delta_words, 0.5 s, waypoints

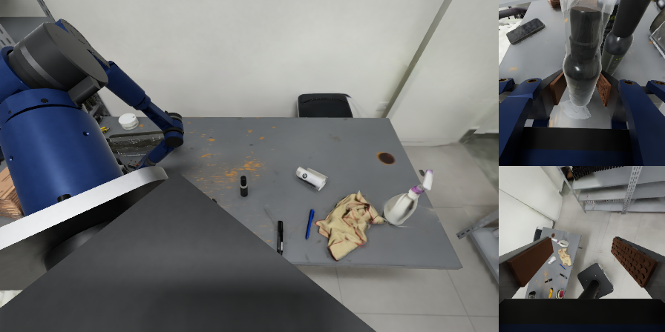R 573 103 -162, 37 81 46, 25 39 -89, 75. L -493 786 554, -72 69 -1, 8 10 99, 38. Base. Head 40 52. Camera 871, -1 78 62, 100 1 0

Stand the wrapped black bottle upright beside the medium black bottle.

R right 0 tipaway 0 L right 9 up 2 away 46 tipaway 8 cw 9 tipleft 13 close 38 B500500500 E499500
